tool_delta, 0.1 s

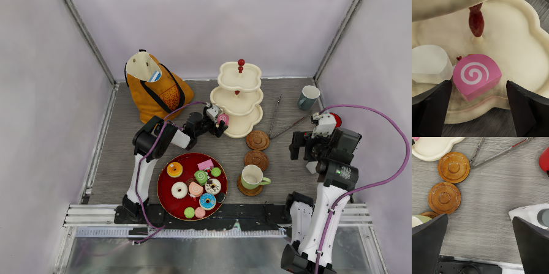R 317 716 371, -7 58 81, 100 0 9, 86. L 37 928 626, 76 23 61, 63 -1 -77, 74. Camera 963, -4 86 50, 100 4 0

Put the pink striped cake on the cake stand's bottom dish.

R499485508489502507501 L533500462499502501499
